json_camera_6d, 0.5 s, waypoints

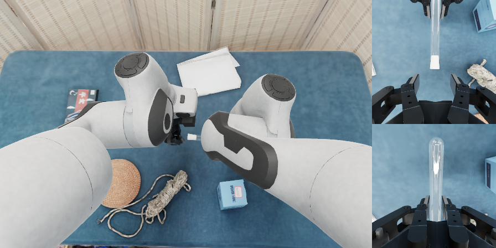R 124 47 816, -17 36 92, -11 92 -38, 19. L -15 18 786, 26 40 88, -10 92 -38, 50. Camera 877, -1 -38 -92
{"right": {"position": [0.124, 0.047, 0.816], "rotation": [0.980, 0.167, 0.112, -0.112, 0.916, -0.384], "gripper": 0.019}, "left": {"position": [-0.015, 0.018, 0.786], "rotation": [0.960, -0.016, -0.279, -0.096, 0.918, -0.385], "gripper": 0.050}}

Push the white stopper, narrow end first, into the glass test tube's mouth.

{"right": {"position": [0.079, 0.058, 0.852], "rotation": [0.980, 0.170, 0.102, -0.121, 0.920, -0.374], "gripper": 0.000}, "left": {"position": [-0.089, 0.002, 0.762], "rotation": [0.961, -0.013, -0.278, -0.100, 0.917, -0.386], "gripper": 0.050}}
